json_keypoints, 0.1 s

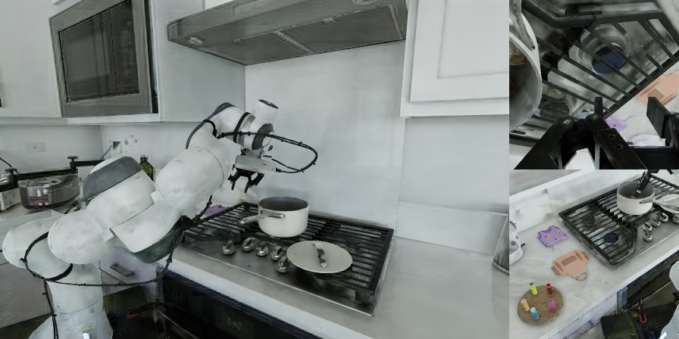R 21 -531 231, 46 5 -88, 38 89 25, 45. Camera -811 -56 465, 82 -54 -17, -55 -84 -1
{"arm": {"points": [-34.3, -537.8, 337.5, 8.9, -560.5, 223.1, 33.6, -502.2, 239.6]}}

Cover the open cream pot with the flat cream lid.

{"arm": {"points": [-69.5, -556.4, 348.2, -37.6, -578.2, 230.0, -10.8, -520.4, 244.6]}}
